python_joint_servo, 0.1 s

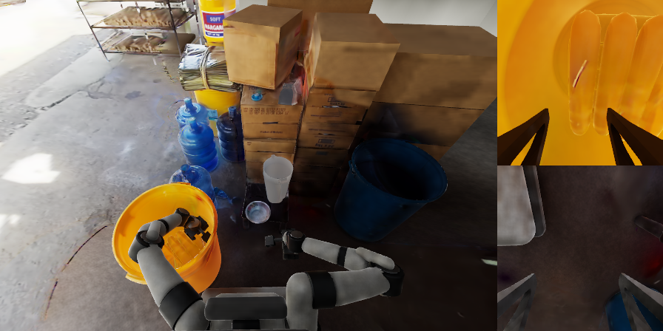R joints -55 73 -75 -141 -6 59 -57, 306 -191 376, 2 -2 -100, 100 -3 2, 89. L joints -83 38 -111 -69 -3 -20 -40, 426 254 304, 0 0 -100, -72 69 0, 60. Camera -94 -10 1414, 67 -1 -74, -3 -100 -1
right.servo_j([-0.962, 1.280, -1.305, -2.469, -0.113, 1.026, -0.993])
right.gripper.move(0.089)
left.servo_j([-1.441, 0.672, -1.938, -1.206, -0.049, -0.347, -0.705])
left.gripper.move(0.060)

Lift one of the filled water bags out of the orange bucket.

left.servo_j([-1.360, 0.636, -1.907, -1.098, -0.109, -0.393, -0.672])
